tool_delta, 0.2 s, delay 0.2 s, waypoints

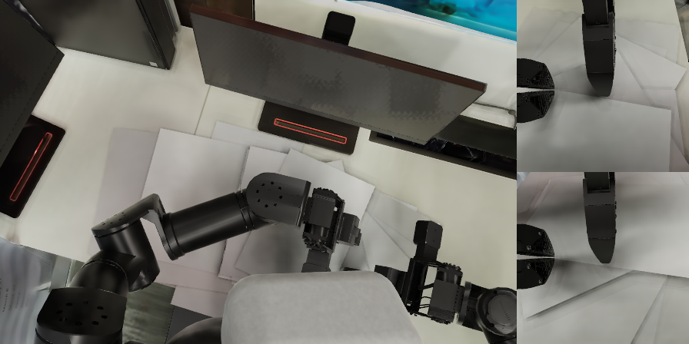R 183 1096 13, -55 82 15, 79 57 -23, 0. L 200 1096 88, 36 93 -10, -89 38 25, 0. Camera 1129, 0 98 21, 100 0 0

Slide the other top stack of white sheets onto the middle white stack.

R500500500501500500500 L497499497501500500500
